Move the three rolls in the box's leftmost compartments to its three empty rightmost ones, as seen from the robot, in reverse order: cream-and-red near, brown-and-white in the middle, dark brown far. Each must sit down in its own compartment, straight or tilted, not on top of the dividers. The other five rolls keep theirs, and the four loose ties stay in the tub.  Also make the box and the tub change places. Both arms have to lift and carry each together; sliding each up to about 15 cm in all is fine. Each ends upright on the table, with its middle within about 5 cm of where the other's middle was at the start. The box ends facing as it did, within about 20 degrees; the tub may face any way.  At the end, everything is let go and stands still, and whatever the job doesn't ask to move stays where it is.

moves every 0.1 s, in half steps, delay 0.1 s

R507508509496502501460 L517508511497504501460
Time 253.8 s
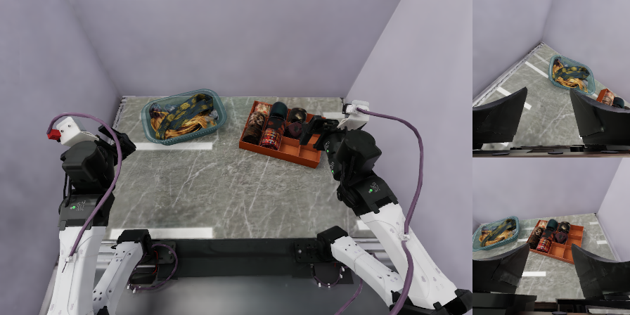C560 R560631360497511599599513501083 L410639347460523589582465546083

R512518519491502501460 L535516521492510504460
R521530531485504501460 L555528535490514505460
R526536539482504502479 L562536542487514506471
R524534540482502502484 L559534543489512507476
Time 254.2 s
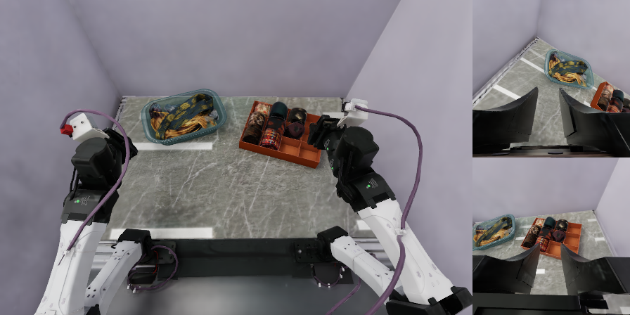C560 R562635363500516599599512498035 L417643350467527590586469541034

R523528542483500505494 L558528545492510505488
R522520544485500505500 L558522546494508504500
R525516547485502507500 L563522549494510504500
R516494533494500506500 L543504535
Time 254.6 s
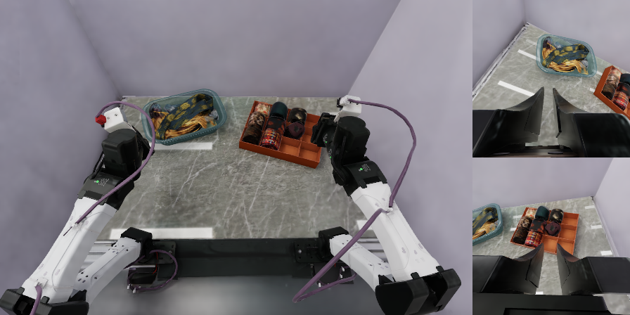C560 R567647370504531595599510493025 L428652357475537589591478534016

R517494534494500506500 L544498537504506499500
R521498537494502506500 L547492540504506499500
R528506546490504505500 L563498550502510501500
R522502538492504504500 L553492543503508499500
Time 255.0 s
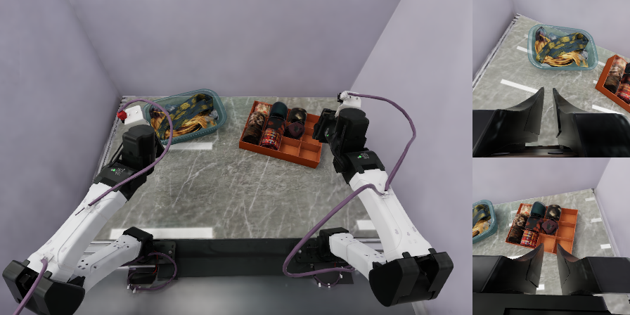C560 R570651376505539592599510491025 L436658362480543588594484529016

R521504537492502504500 L552488544503508497500
R524502540490502503500 L554486545505510498500
R531504550488504504500 L570490553503514497500
R525500541492504504500 L559490543503512497500
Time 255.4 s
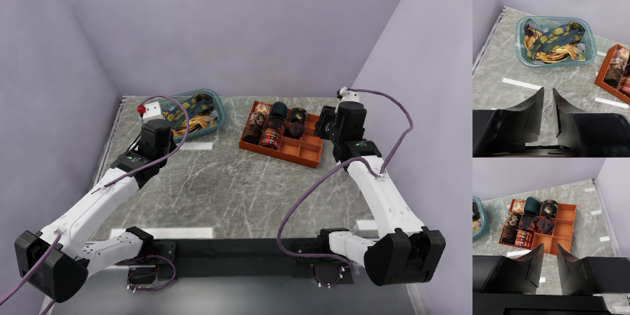C560 R574657381506547588599511487025 L444662367484548586596488524016

R525506537490502503500 L561494543501514496500
R525506537491502501500 L564490547501514496500
R533508550489504502500 L578494556499518497500
R525504541492502499500 L565494545501516498500
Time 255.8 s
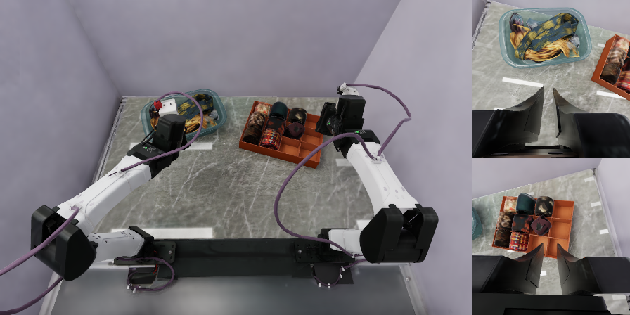C560 R577662387508555583598511484025 L453666373489553584598491518016

R526508539489502500500 L563498542500516500500
R528508540487502500500 L565496543498518499500
R535510551487504500500 L581498553498520499500
R531508539490504498500 L565498543498516499500
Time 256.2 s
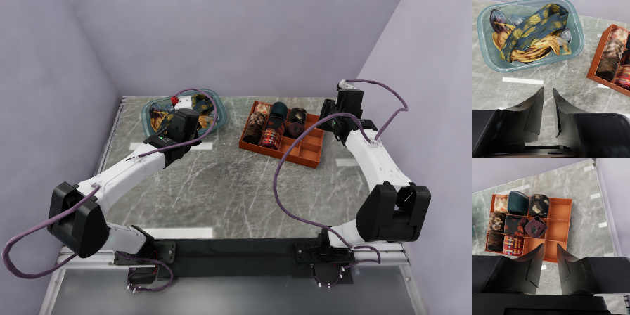C560 R581667393509562578598510481025 L462670378495557582599494511016

R530514534487504500500 L563506538496518501500
R531514537487502500500 L564504540496518501500
R539514550485504499500 L578504550494520500500
R532510539489504500500 L562506535495518502500
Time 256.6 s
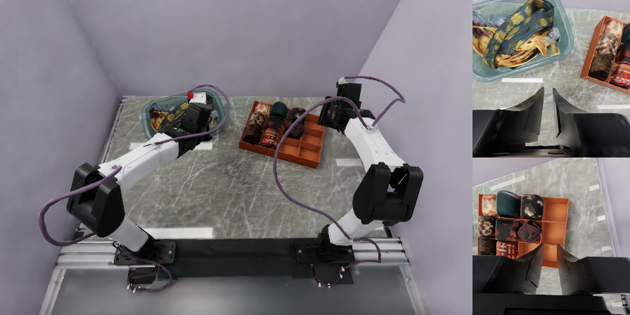C560 R585672399511569572597508478025 L471674385501561579600495503016

R530516534487504500500 L562514529490518503500
R530516534485504499500 L562516529490520505500
R539518546483504500500 L574514542488522504500
R534514536487504500500 L559514530490518503500
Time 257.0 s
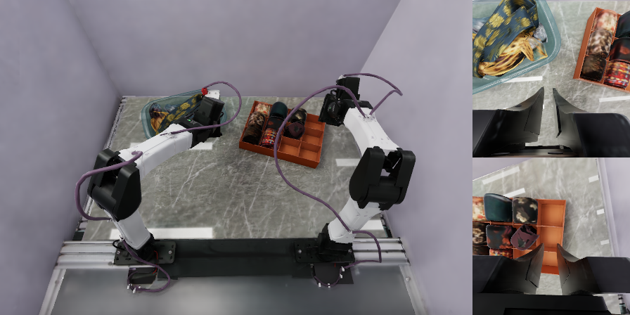C560 R588677405512575566597506476025 L480678391506565576600497495016

R536522530484504498500 L559520526488518504500
R535522528483504500500 L559520526487520506500
R539520544481504499500 L574518537487522506500
R535518532485504499500 L559516526490518505500
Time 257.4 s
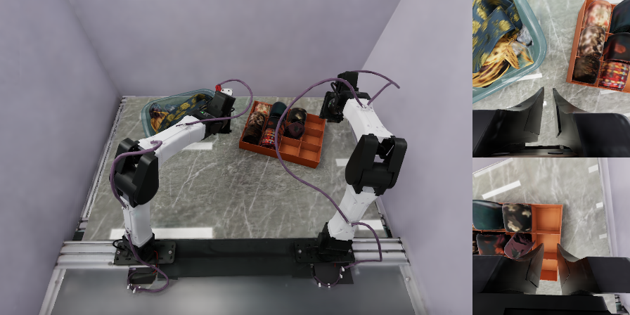C560 R592682411513580559596505473025 L490682397511569571599498487016

R532520518485504499500 L551522517487518506500
R525514507485504499500 L543518511487516506500
R526504516490504498500 L544506520492514504500
R527502518492504497500 L541508517492514504500
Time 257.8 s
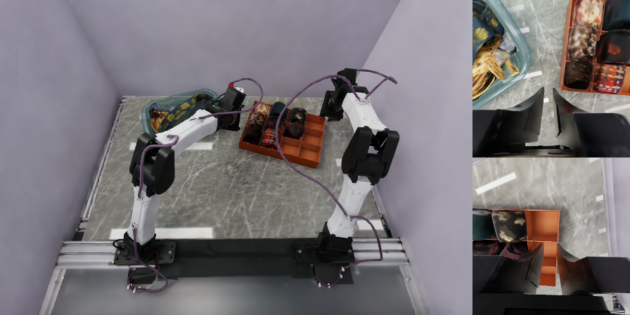C560 R595687416513584552596503472025 L498686402514573566598499479016

R528504510491504497500 L531512507492512505500
R526502505492504497500 L526506503492510504500
R526500505492504497500 L521504501495508502500
R525498503495504496500 L519500501495508502500
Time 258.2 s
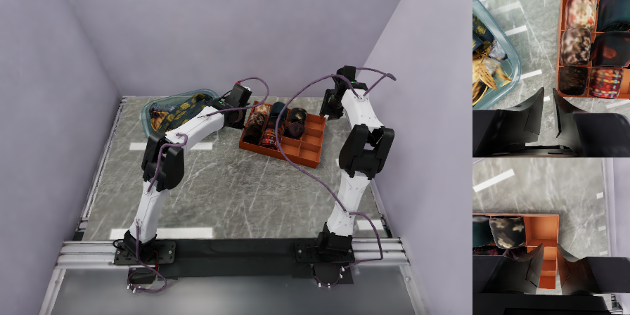C560 R596689418512586549596503471025 L502689404516576563597500475016

R524496504495504496500 L520500503495508502500
R524498504495504496500 L521500506496508501500
R525498507495504496500 L520502503495508502500
R525496503497504497500 L515504499495506502500
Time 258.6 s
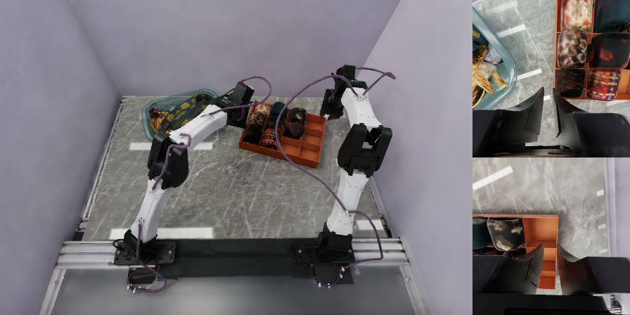C560 R596690419512587547596502471025 L505690406517577561596500473016

R524496498 L511498498
R523492496 L508496495
R520490499 L506492494
R520490499 L508490496
